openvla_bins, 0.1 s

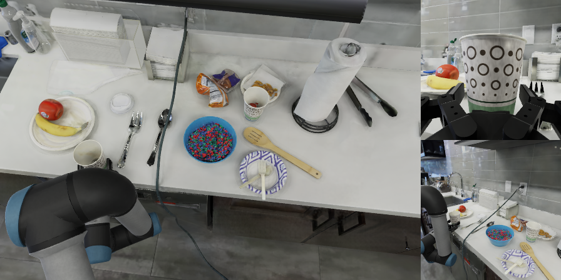R -372 74 978, -14 -94 30, 99 -13 7, 78. Camera 950, 0 -46 -89

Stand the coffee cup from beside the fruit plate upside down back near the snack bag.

128 128 128 129 127 128 204
